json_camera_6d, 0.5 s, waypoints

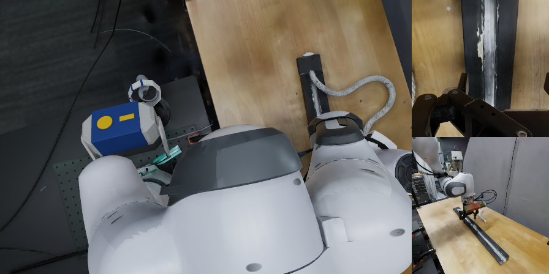R 357 81 833, 1 6 100, -99 14 0, 88. Camera 900, -2 -4 -100
{"arm": {"position": [0.357, 0.081, 0.833], "rotation": [0.137, 0.989, -0.061, -0.991, 0.138, 0.000], "gripper": 0.088}}

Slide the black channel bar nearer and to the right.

{"arm": {"position": [0.374, 0.077, 0.880], "rotation": [0.165, 0.985, -0.043, -0.986, 0.166, 0.005], "gripper": 0.088}}
